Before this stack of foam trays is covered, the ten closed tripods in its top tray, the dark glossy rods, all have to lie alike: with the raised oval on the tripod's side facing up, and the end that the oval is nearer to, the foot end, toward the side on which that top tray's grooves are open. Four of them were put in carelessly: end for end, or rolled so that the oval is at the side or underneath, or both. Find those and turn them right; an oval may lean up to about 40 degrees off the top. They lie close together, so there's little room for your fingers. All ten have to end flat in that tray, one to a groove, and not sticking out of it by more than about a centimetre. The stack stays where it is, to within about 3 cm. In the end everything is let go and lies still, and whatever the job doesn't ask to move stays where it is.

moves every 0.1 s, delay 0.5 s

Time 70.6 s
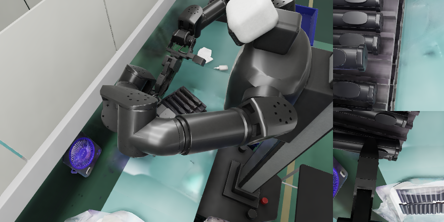C555 R492687400458561433468421448041e584635497 L491709383512598516428520433026e487597308

R501499502 L500502499497502503490
R501500502 L499501498
hold
hold
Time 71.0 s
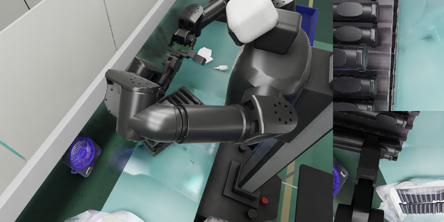C555 R492686401458561433468421448041e584634498 L491711383503600503424504435026e486595316

hold
hold
hold
hold
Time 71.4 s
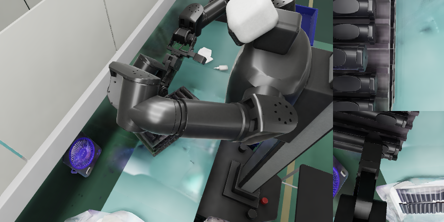C555 R492686401458561433468421448041e585634498 L491711383500600500423500436026e486594320

L500506500
L501512499
L503516499
L503513499
L502511500
L501511500
L501509500
L501507500
L500504501500500500514
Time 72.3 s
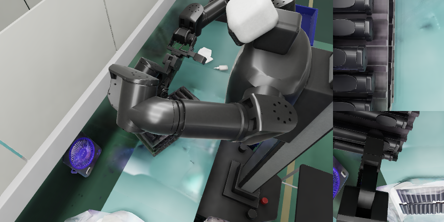C555 R492686401458561433468421448041e585634498 L491716382500600500423500437026e486596321

L500503501
L500502500
L500502500500500500496
L500496500
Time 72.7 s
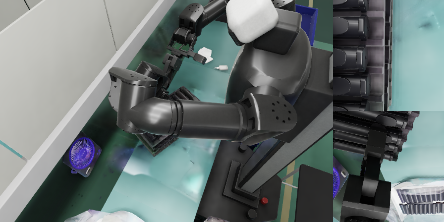C555 R492686401458561433468421448041e585634498 L492719382500600500423500437026e485598321

L500490500
L500485500
L500489501
L498490499
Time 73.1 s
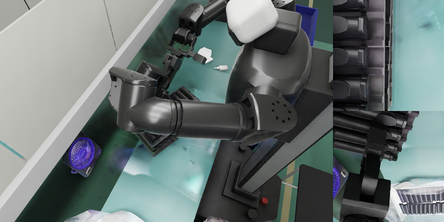C555 R492686401458561433468421448041e585634498 L492719383500600500423500437031e485598322

L497488497
L495486497
L495486497
L496486497
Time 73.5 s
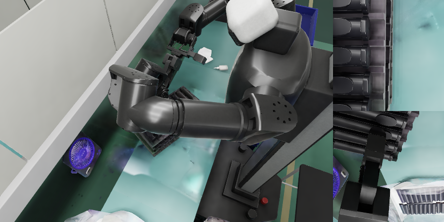C555 R492686401458561433468421448041e585634498 L491716382500600500423500437029e486596321

L495485497
L496487498
L495487498500500500521
L495487497500500500521
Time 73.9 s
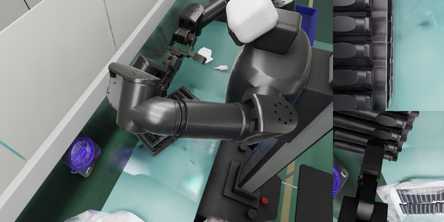C555 R492686401458561433468421448041e585634498 L490711381500600500422500437029e487593318

L493486497501499500517
L494486496501499500507
L494486496
L494487496
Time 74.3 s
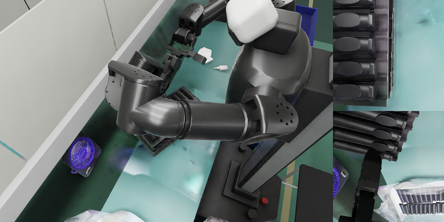C555 R492686401458561433468421448041e585634498 L488706379500600499422500437031e488590316

L494487497
L495488497
L495487497
L494487496
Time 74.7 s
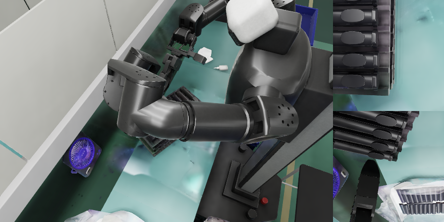C555 R492686401458561433468421448041e585634498 L486701378500600500423500437049e489588314

L494487496
L496490497
L498495499
hold
